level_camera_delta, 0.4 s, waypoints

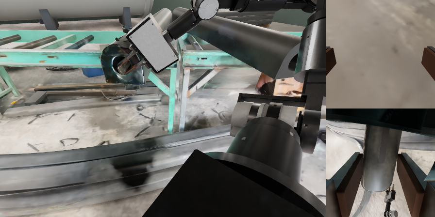R -125 200 490, -81 58 9, 59 81 6, 28. L -733 844 -74, -59 67 45, 62 1 79, 74. Base. Head -52 37. Camera 1017, 0 60 80, 100 -1 0

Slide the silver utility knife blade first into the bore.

R502501509500500503472 L500500500 B500500500 E500500
